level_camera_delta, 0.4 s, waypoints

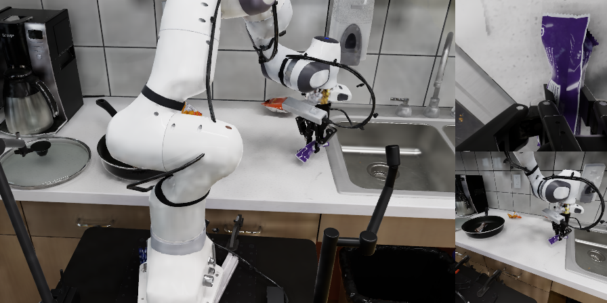R 271 725 1212, 1 100 2, -72 -1 69, 26. Camera 950, 0 52 85, 100 -1 0

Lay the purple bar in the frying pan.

R495444494497501501474
